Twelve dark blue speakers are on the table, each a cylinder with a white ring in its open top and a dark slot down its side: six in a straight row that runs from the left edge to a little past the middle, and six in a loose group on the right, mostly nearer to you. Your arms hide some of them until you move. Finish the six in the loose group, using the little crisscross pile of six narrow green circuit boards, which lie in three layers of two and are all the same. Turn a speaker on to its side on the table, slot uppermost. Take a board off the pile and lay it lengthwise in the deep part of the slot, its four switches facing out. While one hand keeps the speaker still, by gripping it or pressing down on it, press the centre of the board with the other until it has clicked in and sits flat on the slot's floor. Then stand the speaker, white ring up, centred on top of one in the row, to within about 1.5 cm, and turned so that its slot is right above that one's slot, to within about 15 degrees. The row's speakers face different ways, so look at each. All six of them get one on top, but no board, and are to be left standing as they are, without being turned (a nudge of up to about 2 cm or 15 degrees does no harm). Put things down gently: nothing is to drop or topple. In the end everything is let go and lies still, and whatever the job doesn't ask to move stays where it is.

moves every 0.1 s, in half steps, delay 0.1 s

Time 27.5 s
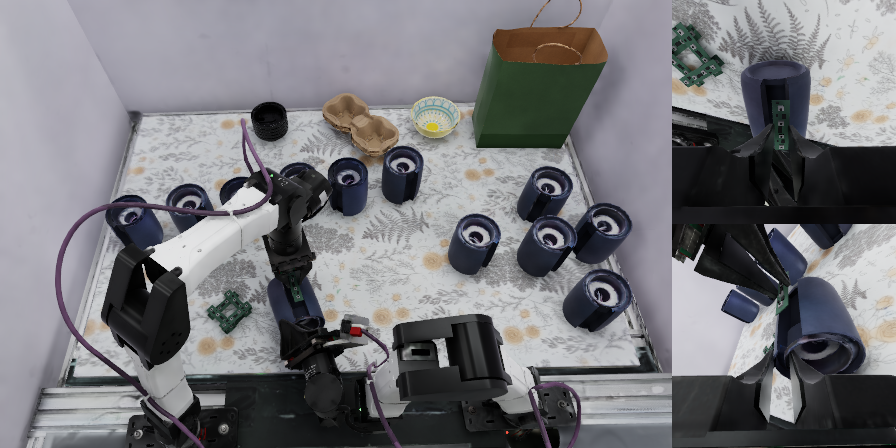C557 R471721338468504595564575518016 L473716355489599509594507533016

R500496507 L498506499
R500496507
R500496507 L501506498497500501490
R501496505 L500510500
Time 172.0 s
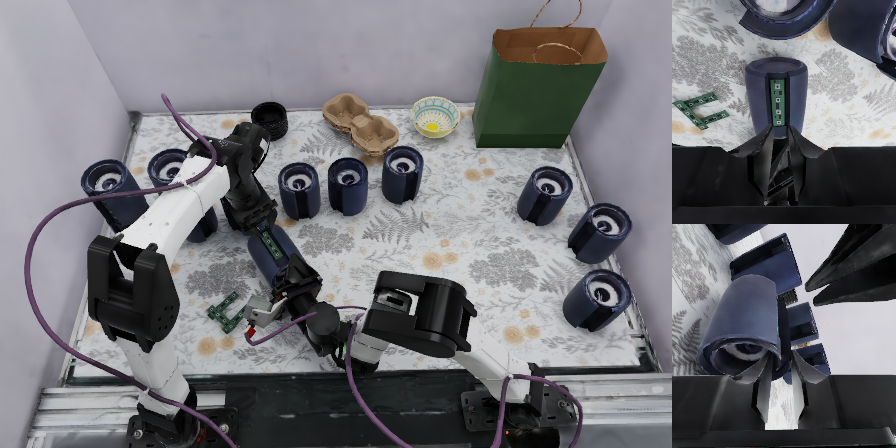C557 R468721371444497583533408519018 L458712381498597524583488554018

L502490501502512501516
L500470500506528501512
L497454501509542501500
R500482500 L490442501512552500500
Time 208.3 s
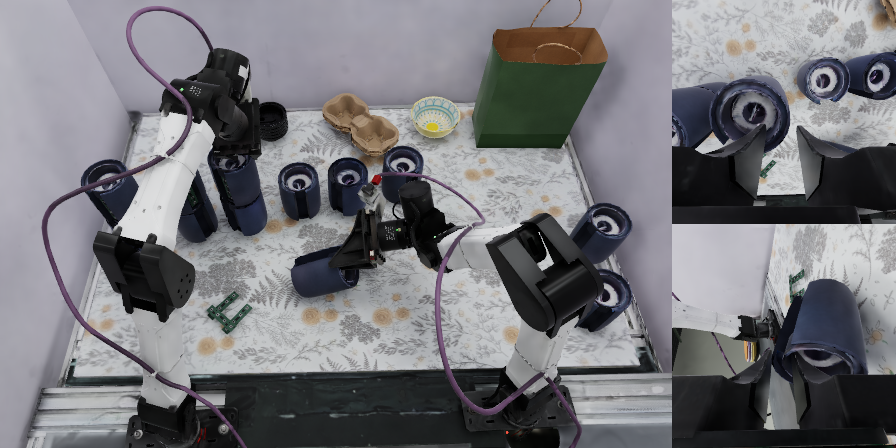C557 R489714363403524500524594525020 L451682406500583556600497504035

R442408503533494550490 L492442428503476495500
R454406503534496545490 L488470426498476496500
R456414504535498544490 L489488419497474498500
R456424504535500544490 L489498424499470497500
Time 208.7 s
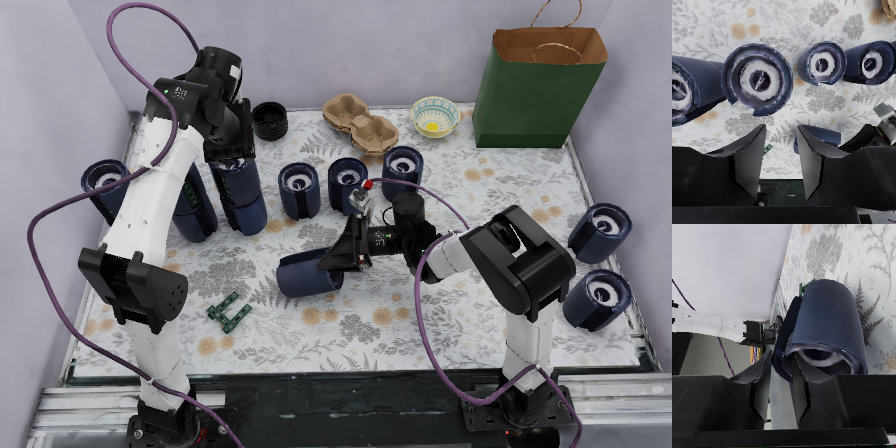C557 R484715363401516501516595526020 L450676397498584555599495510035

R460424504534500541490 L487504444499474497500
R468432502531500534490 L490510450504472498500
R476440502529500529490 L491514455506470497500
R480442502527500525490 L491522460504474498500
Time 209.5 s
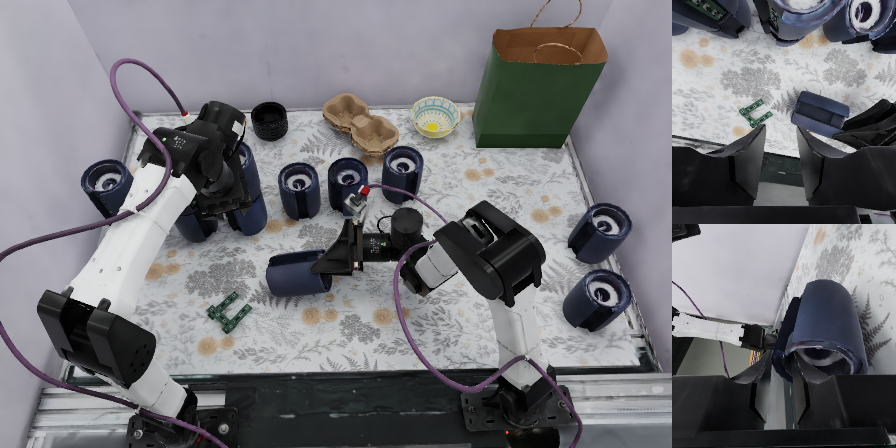C557 R481717363400505502505595532020 L447687373489589544596497529035

R483480506519500511490 L488542472506470497500
R483488506516500509490 L487552471505470499500
R483496506515502506490 L484558472504468498500
R483502506513502505490 L482558475505468496500
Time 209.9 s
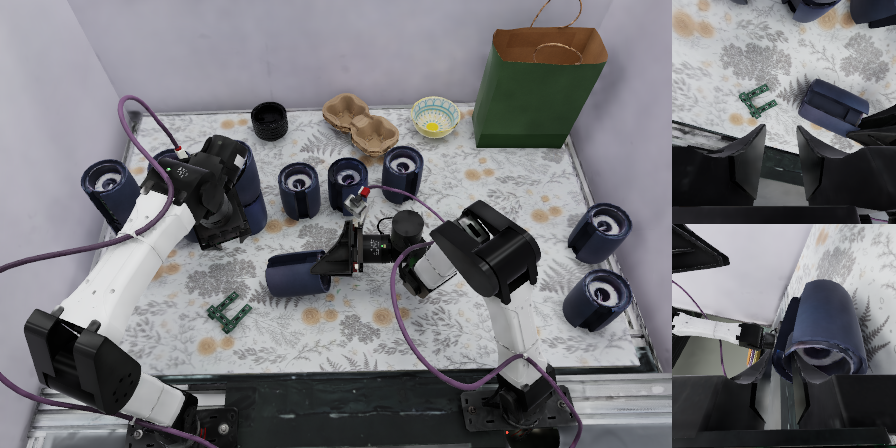C557 R480717362400502501503594535019 L445698363485591538591498540035

R483508506511502502490 L481562477503468495500
R482508508508502502490 L486542492506474497500
R483508506506502501490 L484542495505474496500
R484506504 L480548495505472496500
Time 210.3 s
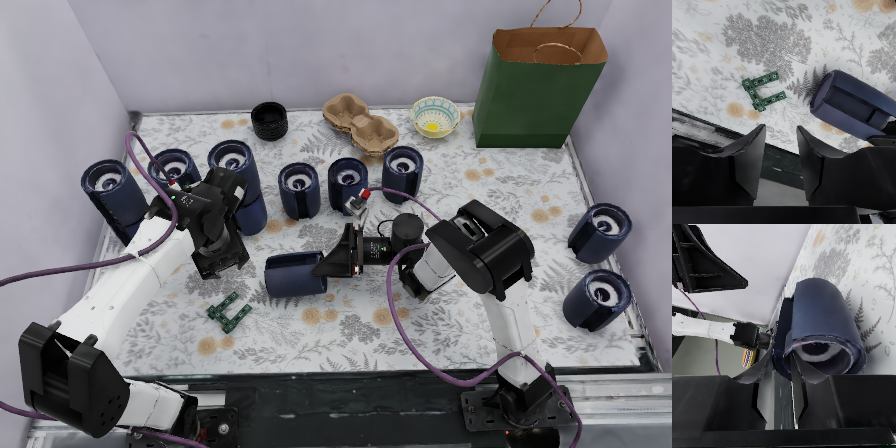C557 R481720363400503502503593537017 L443707357483593533587499549035

R482504503506500501490 L471564483501470494500
R480502502506500501490 L476548490500474496500
R479502504 L478548494501474491500
R479500504 L482548499502474489500
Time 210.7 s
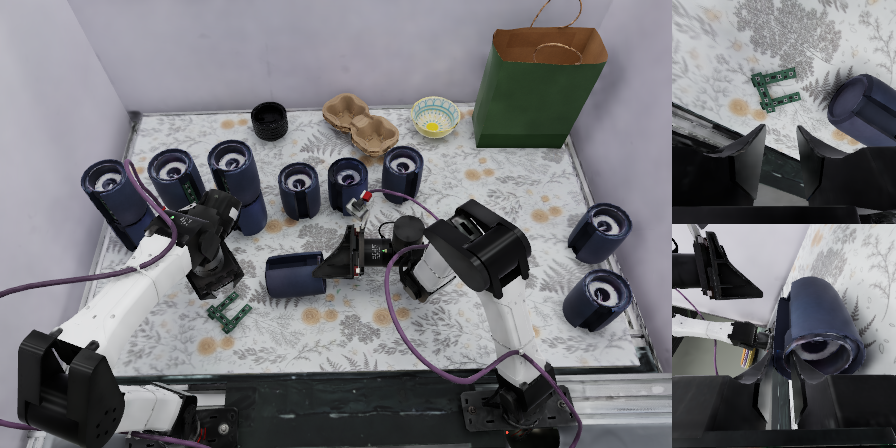C557 R481721363400502502503593538017 L439716352480594528582500558035

R479500504 L477558491497474489500
R479500504 L482544494498478492500
R479500504 L490534506501482491500
R481500505 L492530509502484492500
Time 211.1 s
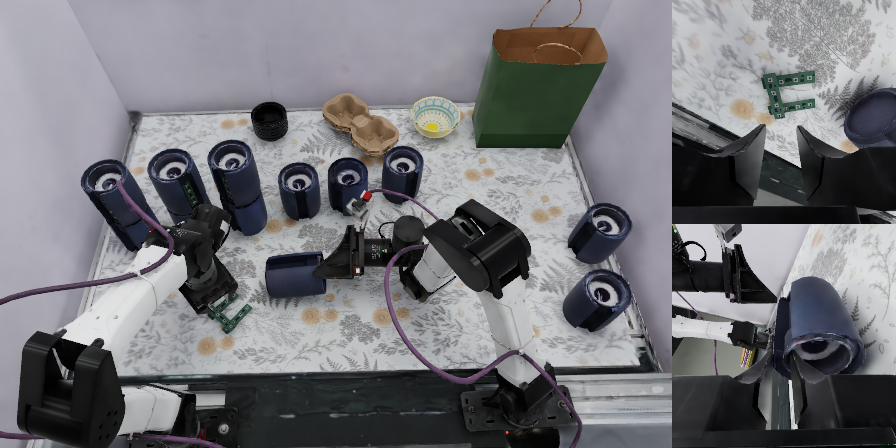C557 R481721363400502502503592538017 L436725348481596522576500565035

R481500505 L491530507502486492500
R481500505 L491528507501488494500
R481500505 L495522509501488494500
R481500505 L497516512502490497500
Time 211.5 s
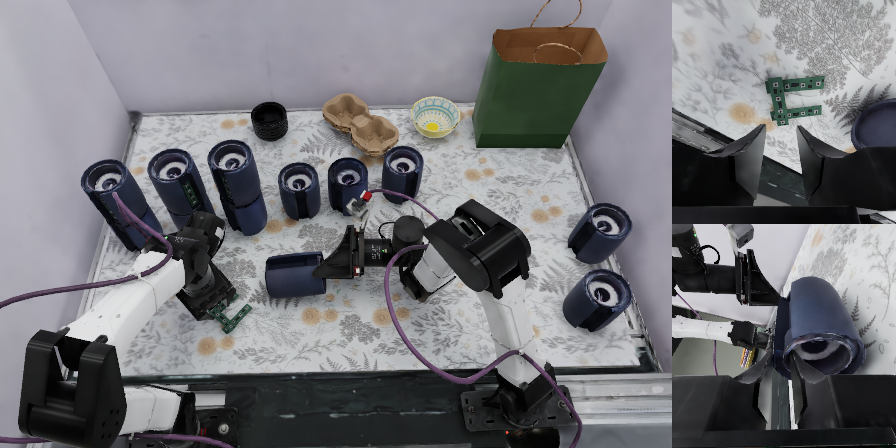C557 R481721363400502502503592538017 L434729347482596520573499569035

R481500505 L498516511502490497500
R481500505 L498518508499492497500
R481500505 L496522507499492497500
R481500505 L495520509499492497500
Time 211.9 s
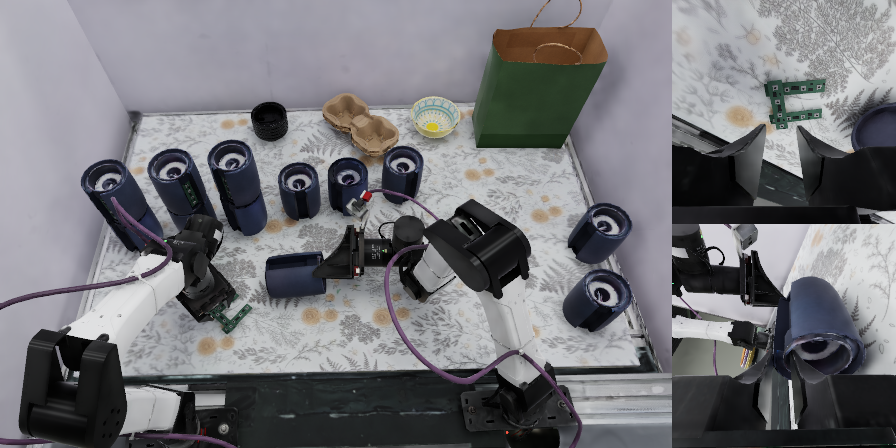C557 R481721363400502502503592538017 L434731347484597520572498570035

R481500505 L498518508498492499500
R481500505 L498512508498494499500
R481500505 L498510508498494499500
R481500505 L498508508498494499500
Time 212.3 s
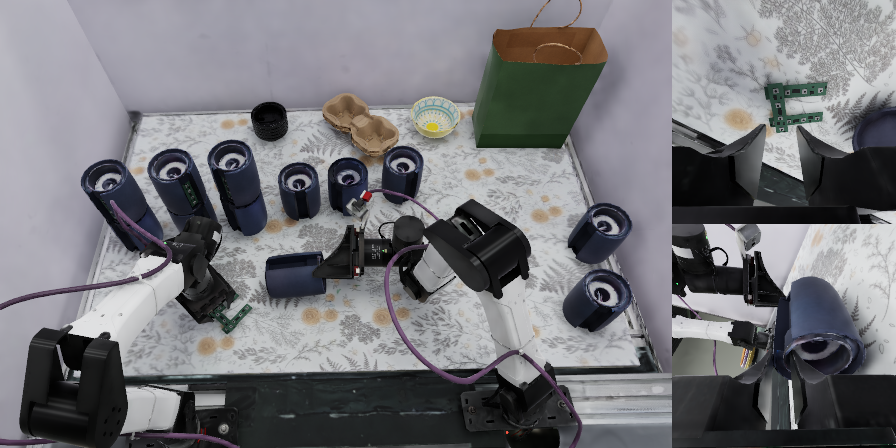C557 R481721363400502502503592538017 L434732347484597520571497570035

R481500505 L496508507497494501500
R481500505 L497508505497494501500
R481500505 L497506505
R481500505 L499502506
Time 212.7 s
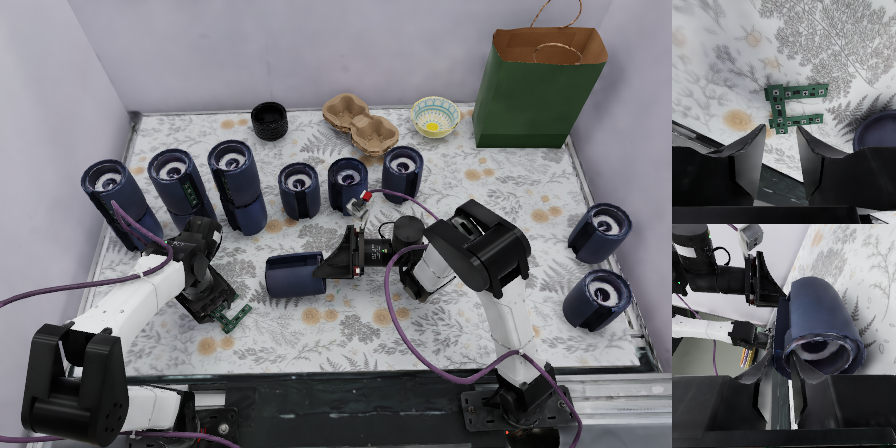C557 R481721363400502502503592538017 L434733347484597519570498571035

R481500505 L499498506
R481500505 L500498504
R481500505 L500498504
R481500505 L500498504
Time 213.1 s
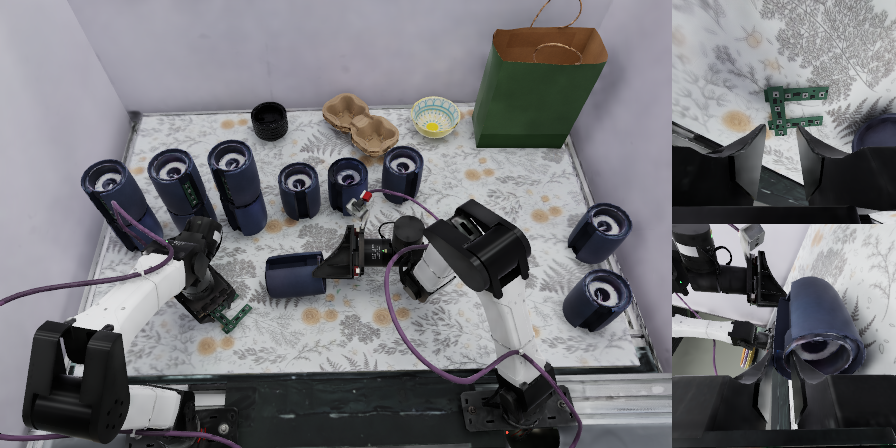C557 R481721363400502502503592538017 L434734347484597518569497572035

R481500505 L498498503
R481500505 L498496503
R481500505 L498496503
R481500505 L500496504
R481500505 L500496504
R481500505 L501496503
R481500505 L499496502
R481500505
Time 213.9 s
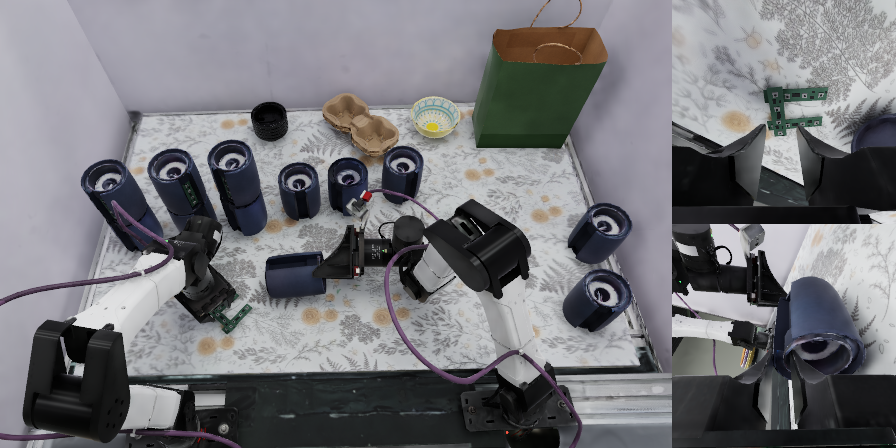C557 R481721363400502502503592538017 L434734348484597518569497573035

R481500505
R481500505
R481500500505504499490 L496502500497496501500
R481500496507506500490 L494508499495492501500
R484500491510510499490 L492516498489488503500
R488500488511512497490 L491524495485484503500
R492498486511514497490 L492526493487486502500
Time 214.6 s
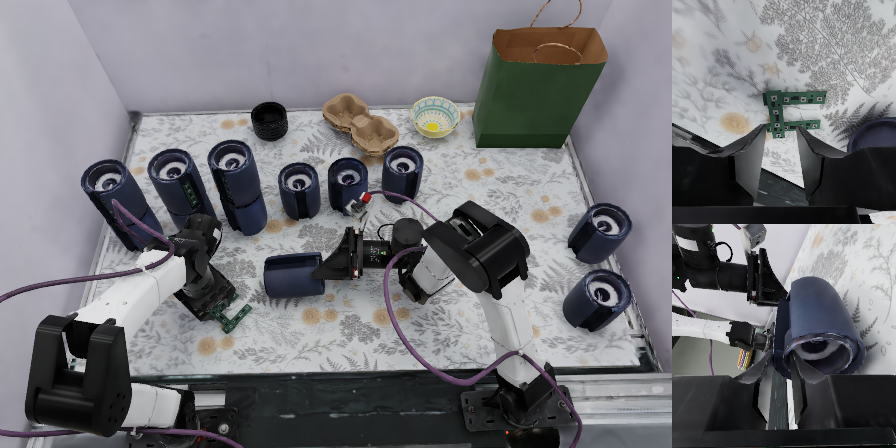C557 R480721362400501504503591541017 L433735349483597517567499574035

R493496484511514497490 L495524492490490501500
R495496485509514496490 L498522492495494501500
R496496486509514496490 L498524492
R497494485508514498490 L498520492
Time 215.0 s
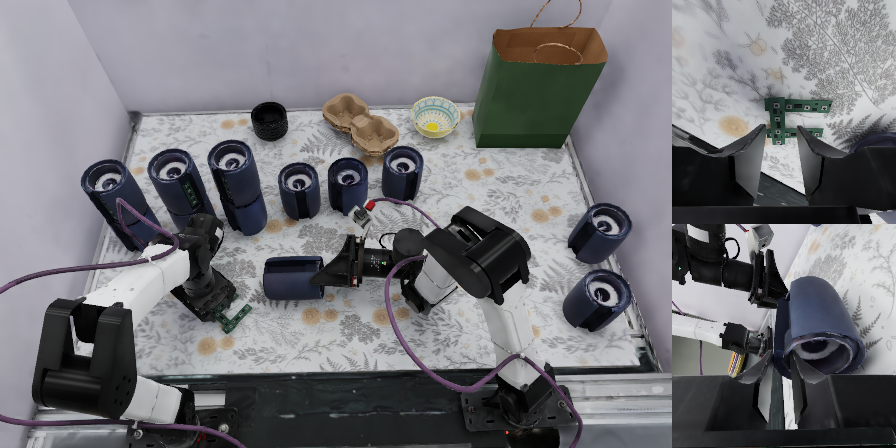C557 R480721359401502510506589546017 L433737349482598512564502577035

R499494486508514498490 L497518489
R501492487506512497490 L496516486
R503492488506510497490 L497516485
R502490492505506499490 L497518482495498501500
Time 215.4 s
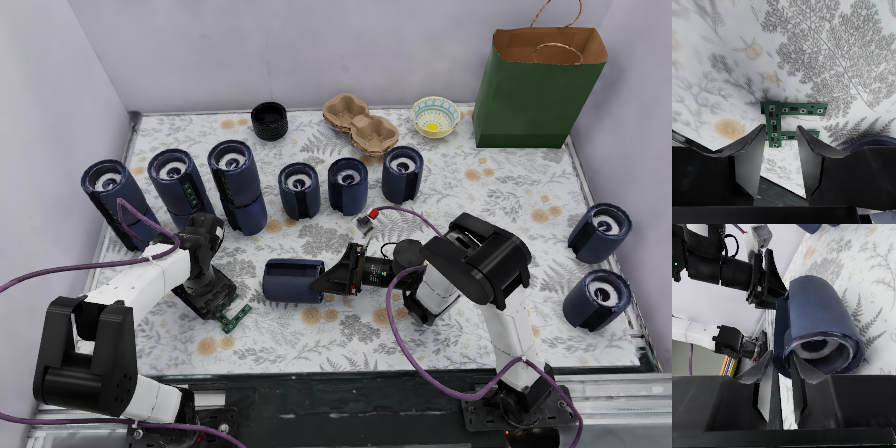C557 R480722357402502517510586549017 L433737350482597513564501577035

R504492498 L497516482495498501500
R503490499 L497516482496498500465
R503490499 L498510487496498500465
R503490499 L499504495498498499479
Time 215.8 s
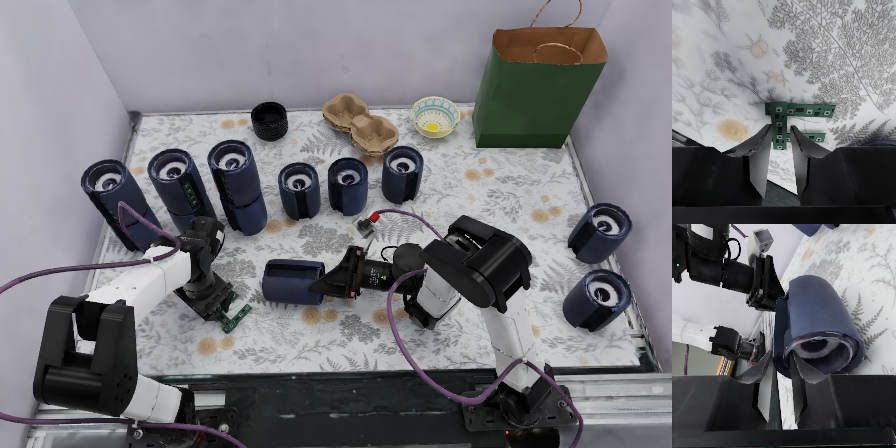C557 R480722356402502519512586550017 L433739348482598512563503577019

R503490499 L500504496498500499485
R503490499 L500504496498500499485
R503490499 L500504496498500499485
R502490501 L499504497
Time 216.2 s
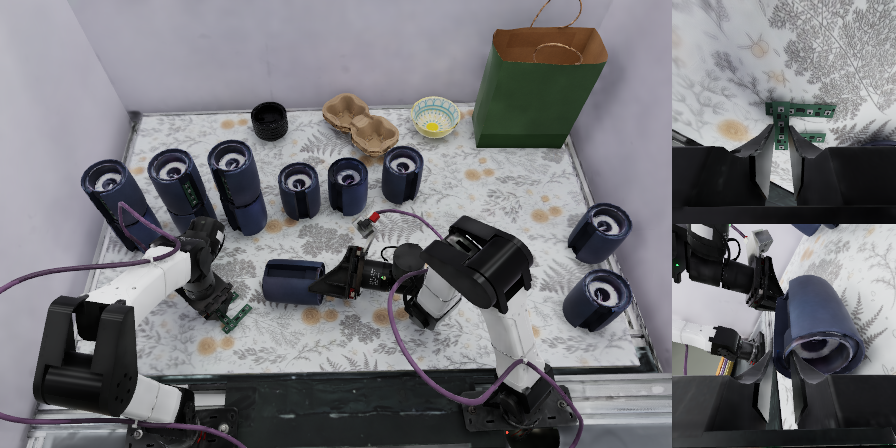C557 R480722356402503519512586550017 L433739348482598512563503578016

R500490500 L500504496
R500490500 L500494496
R498492499 L500484496
R500492500 L500474496
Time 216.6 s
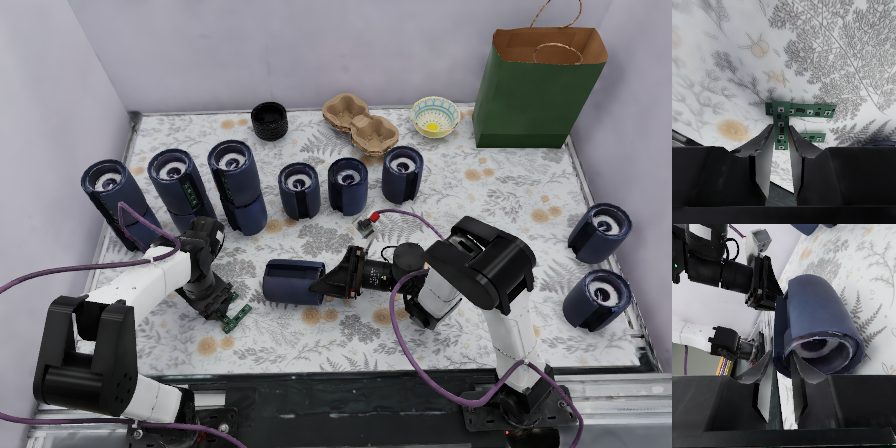C557 R480722356402504520513586550017 L433739348482598512563502578016

R499492497 L500462496
R499492497 L503440499498496499490
R499492497 L508420502499492497490
R499492497 L520396509501484494490
R499492497 L527384509502478492490
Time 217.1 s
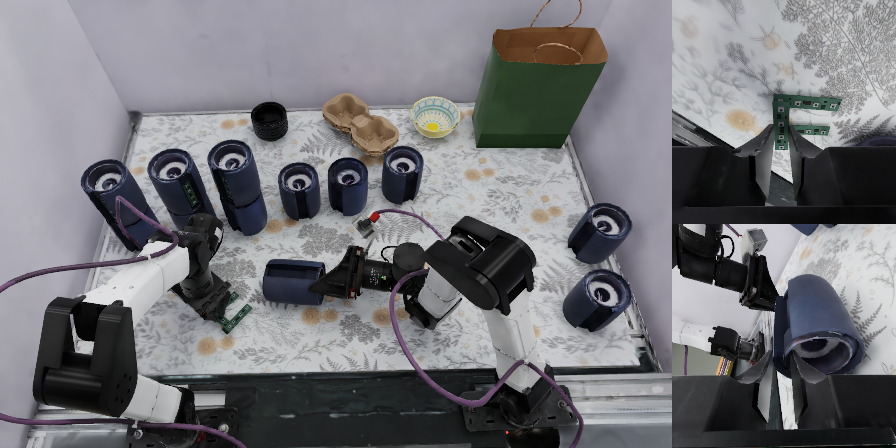C557 R480722356402504520513586550017 L433735347481598507561506579016

R499492497 L533388499499476490490
R499492497 L547396495497472489490
R498492499 L561402492495470488490
R498492499 L566406495495470488490
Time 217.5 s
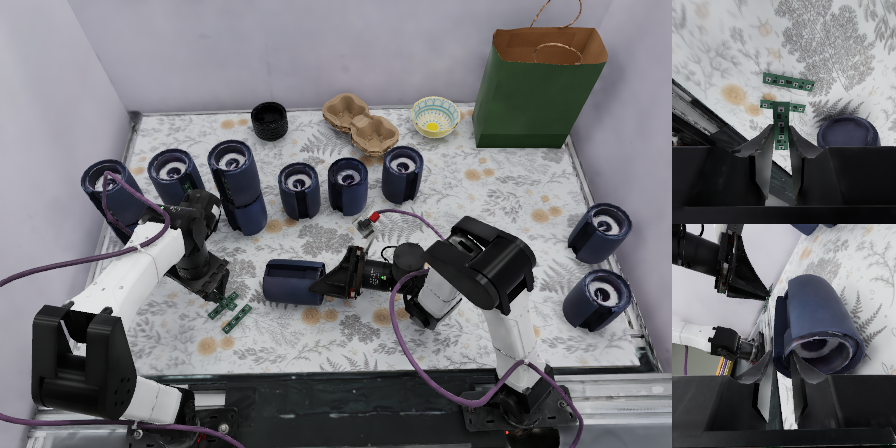C557 R480722356402504520513586550017 L436721351483598507550502587016

R498492499 L576424505494468490490
R498492499 L582444511493468491490
R498492499 L581458515493470491490
R498492499 L582470523496468491490
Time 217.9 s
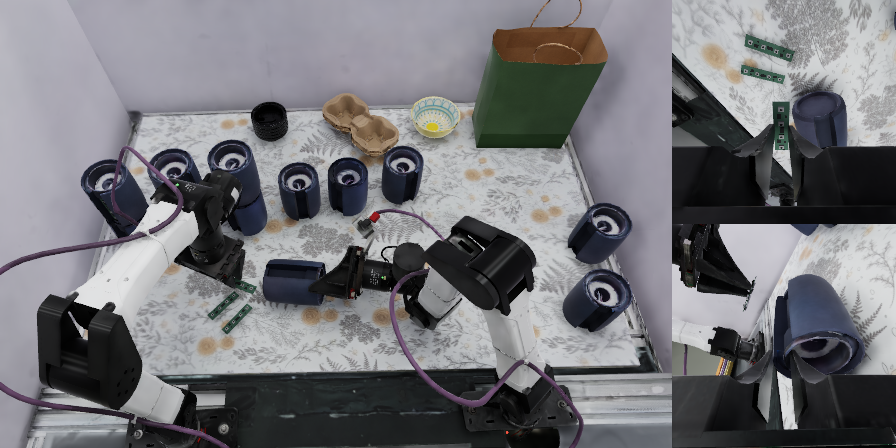C557 R480722356402504520513586550017 L447712354485599505538501592016

R498492499 L575478526498468492490
R500492500 L571482526500470493490
R500492500 L559484518500476493490
R498492499 L547488514500480493490
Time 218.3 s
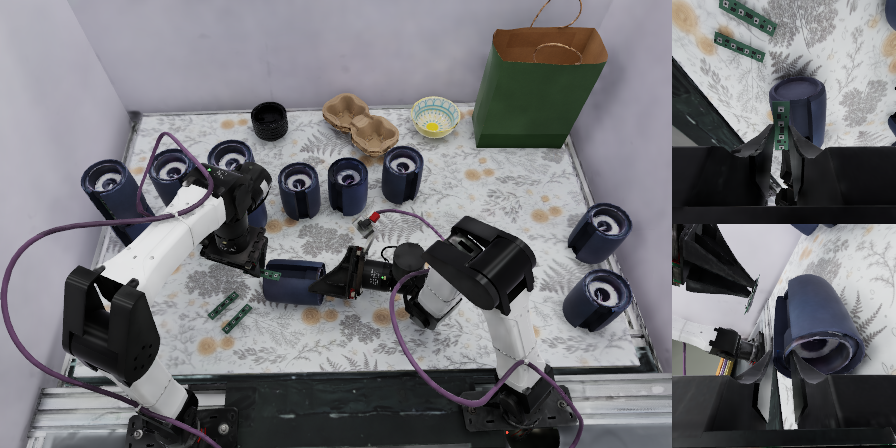C557 R480722356402504520513586550017 L457712359486599502525502597016

R498492499 L538490511501482494490
R498492499 L536492510501486494490
R498492499 L536492510501490494490
R498492499 L537490512502492492490
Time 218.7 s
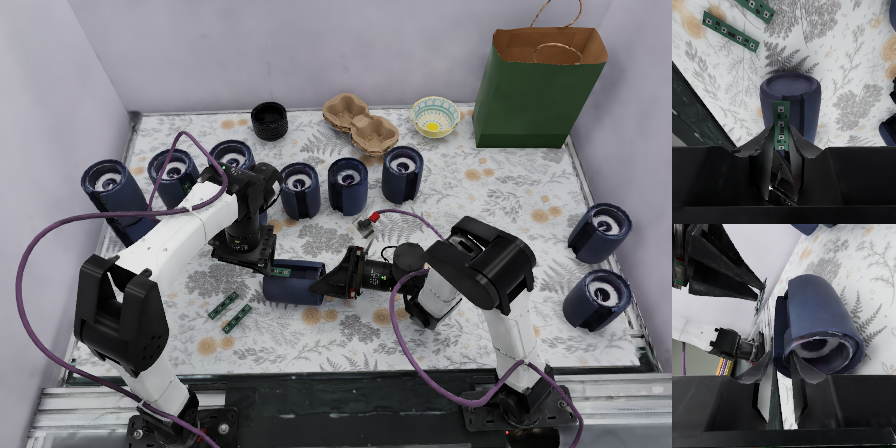C557 R480722356402504520513586550017 L460715360486599499516503599016

R498492499 L532486512504494493490
R498492499 L529486510505496491490
R498492499 L525488508504498493490
R500492500 L524492507504498493490
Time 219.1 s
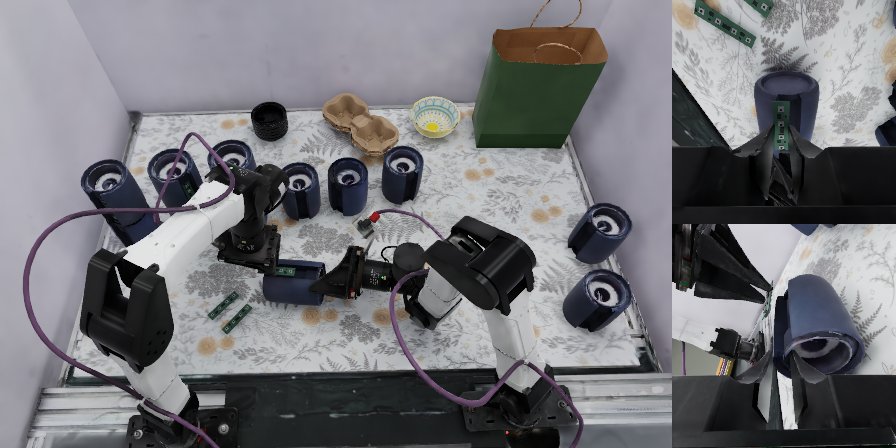C557 R480722356402504520513586550017 L462716362486599499512503599016

R500492500 L523494504501500494490
R500492500 L521494501501500494490
R498492499 L519492495
R498494499 L517490494
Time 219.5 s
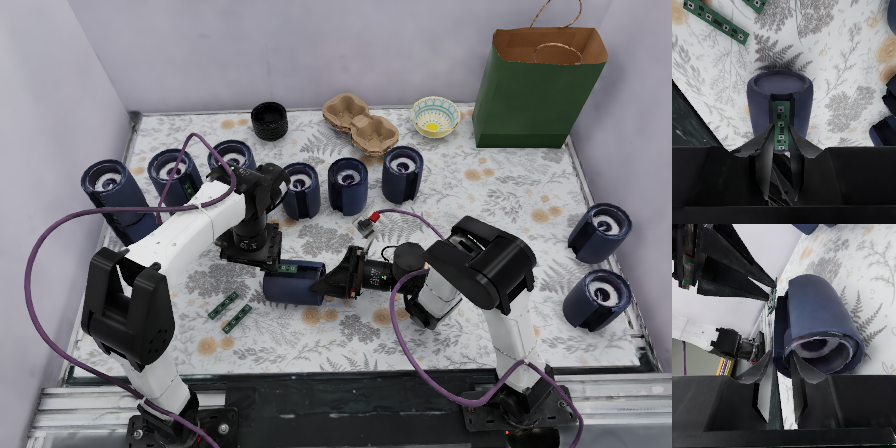C557 R480722356402504519513586550017 L463717363487599500510501600016

R499494502 L517490491
R499494502 L515490490498504496490
R499494502 L515490490498504496490
R499494502 L512490491
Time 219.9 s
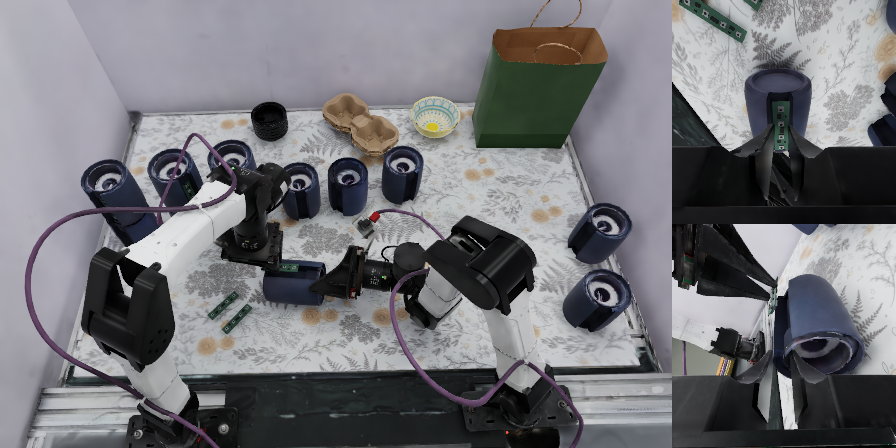C557 R480722356402504519513586550017 L464717363488599501510501600016

R499492502 L509490493
R499494502 L502490497
R499494502 L501490498
R499494502 L501490503
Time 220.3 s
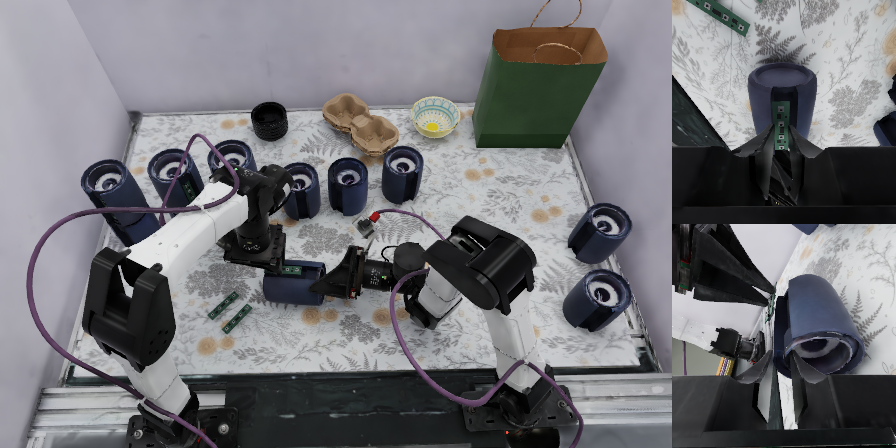C557 R480722356402504519513586550017 L465717362489599499511502599016

R499494502 L501492503
R499494502 L501496503
R499494502
R501492503
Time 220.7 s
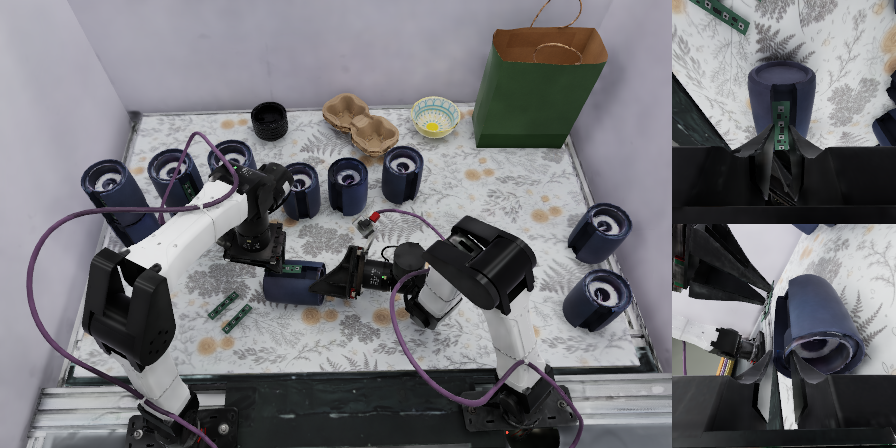C557 R480722356402504519513586550017 L465716362489599499511502599016

R499494502 L503502502498500499490
R499494502 L507506504496502500490
R499494502 L509508505
R499494502 L511514504493502500490
R499494502 L507514500493502500490
R499494502 L505510499
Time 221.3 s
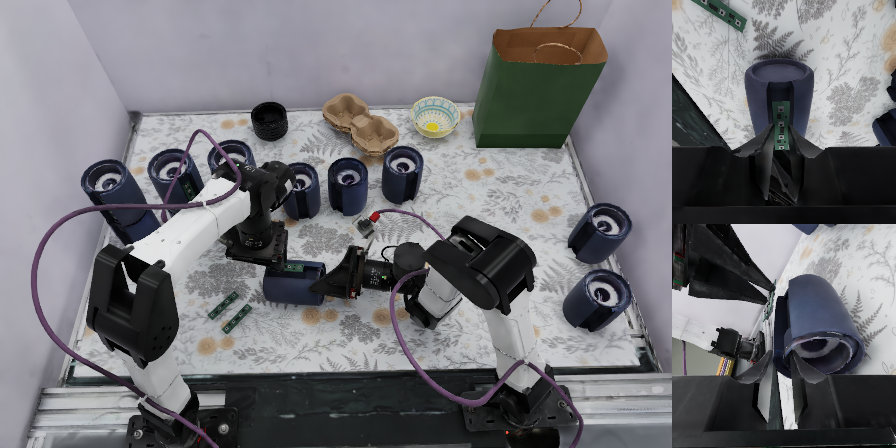C557 R480722356402504519513586550017 L466716363489599498511503599016

R499494502 L503506499
R499494502 L501504498
R499494502
R499494502 L500504500
R499494502 L500504500
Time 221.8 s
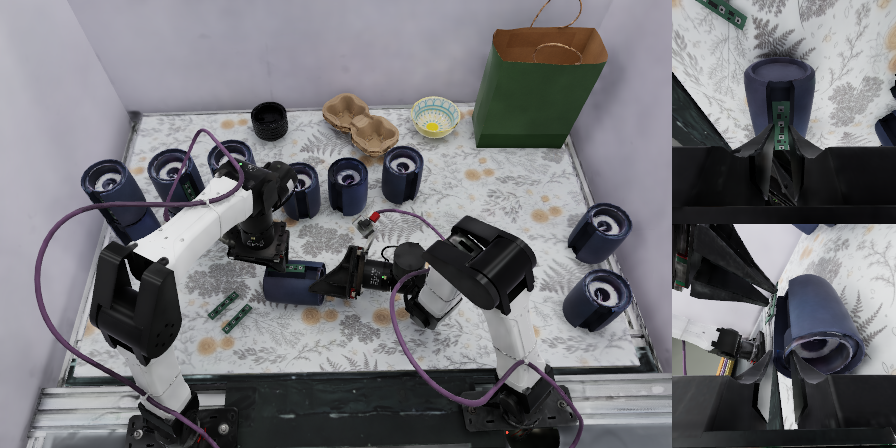C557 R480722356402504519513586550017 L467717363490599497511504599016

R499494502
R499494502 L500504500
R499492502 L500508500497500501490
R499494502 L498514499
R501494503 L498518499494500503490
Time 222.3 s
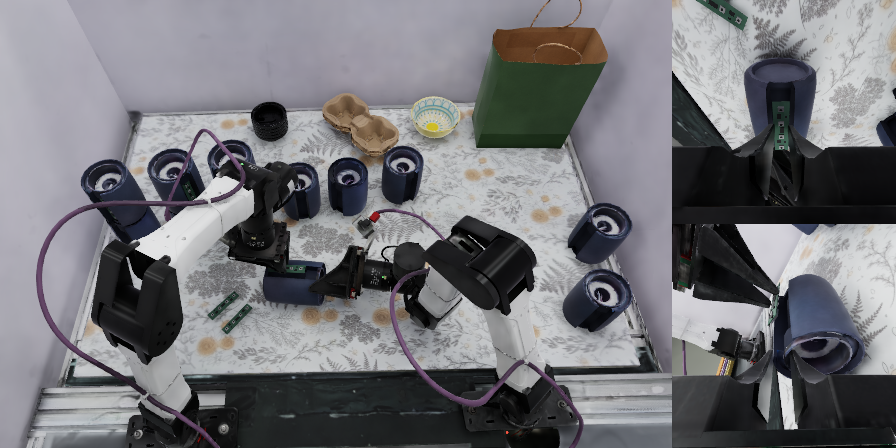C557 R480722356402504519513586550017 L467718363489599496511506599016

R501492503 L498518499495500504490
R499492502 L498518499495500504490
R498494499 L498512499
R500494500 L498506499
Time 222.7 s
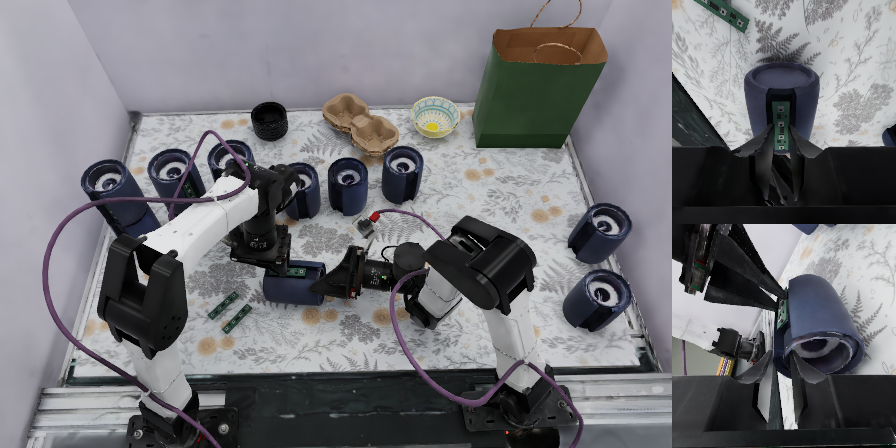C557 R480722356402504519513586550017 L467720363488599492511509599016

R499494502
R501494503
R499494502
R499494502
R499494502
R499494502
R499494502
R498492499
R500494500
R499494502
R501494503
R499494502 L498502499500500500514
R500494500 L500502500500500500506
R500494500 L500500500500500500505
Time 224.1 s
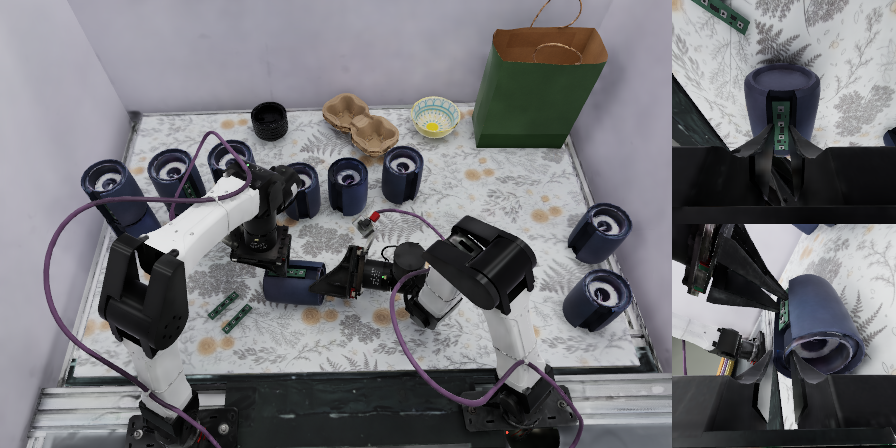C557 R480722356402504519513586550017 L466721363487599493511509599018

R499494502
R499494502
R500494500
R499492502
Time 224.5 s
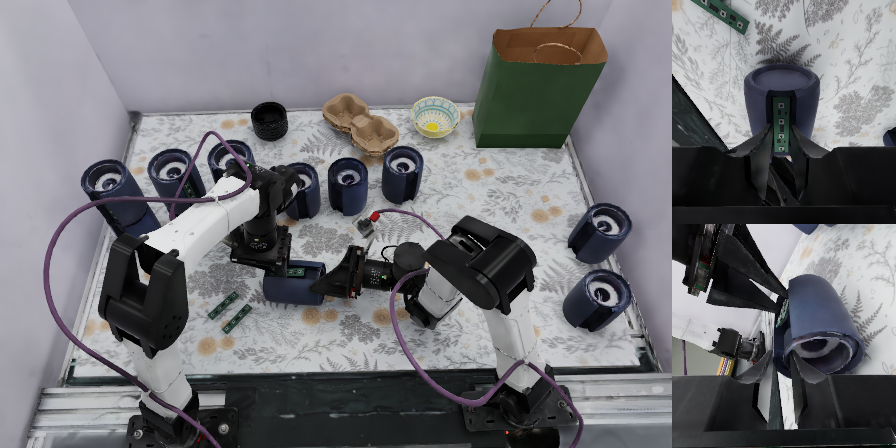C557 R480722356402504519513586550017 L466721363487599493511509599020

R499492502
R499492502 L500490500502500497500
R499494502 L500478500508500495500
R499494502 L502470501509500493500
R499494502 L502462501511500493500
R501494503 L502462501511500493500
R501492503 L502466501509500493500
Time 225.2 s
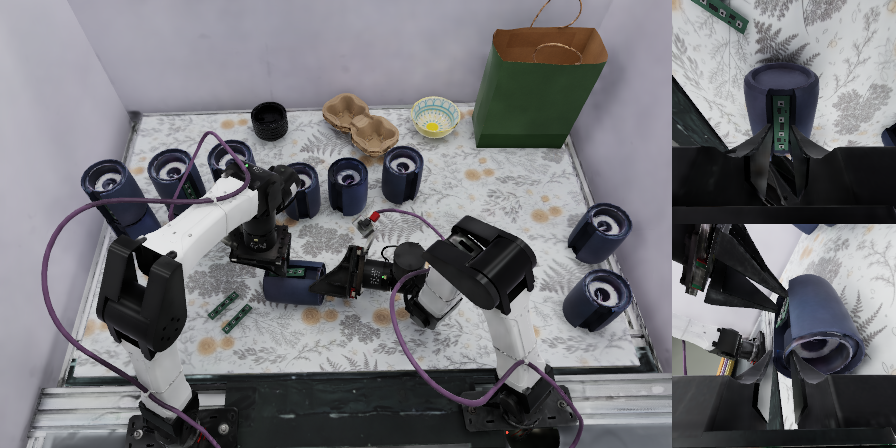C557 R480722356402504519513586550017 L467719363488599495511507599021

R499492502 L500474500508500495500
R500492500 L500482500
R500492500 L500482500
R499494502 L500482500
R500494500 L500484500
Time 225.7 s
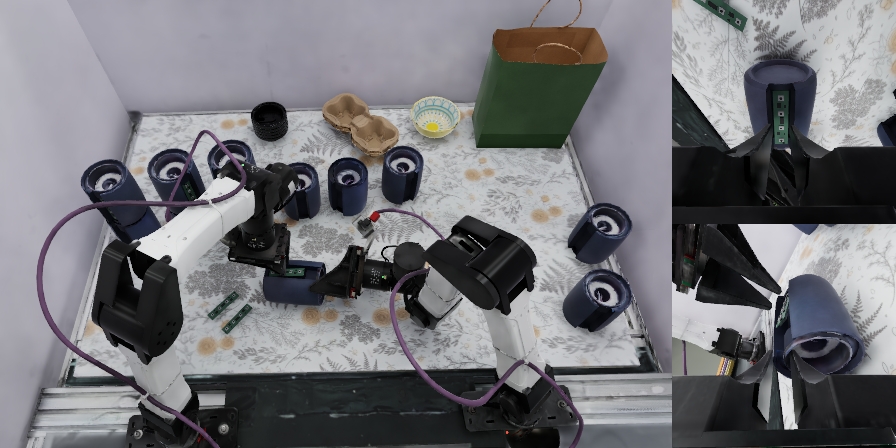C557 R480722356402504519513586549017 L467718363489599496511505599021

R499494502 L500488500
R499494502 L500496500501500498479
R499494502 L500500500498500499479
R499494502 L500502500497500501488
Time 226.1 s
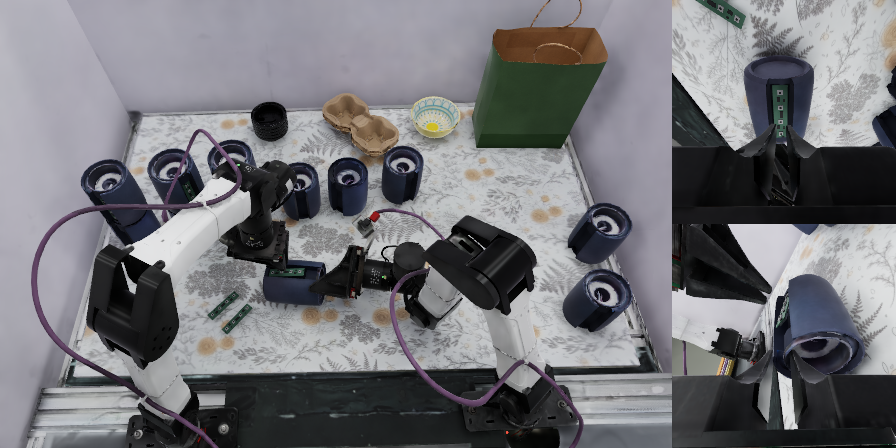C557 R480722356402504519513586549017 L467716363490600499511502599006

R499494502
R499494502
R499492502
R499494502 L500512500495500501500
R499494502 L500520500494502503500
R500494500 L500532500490502506500
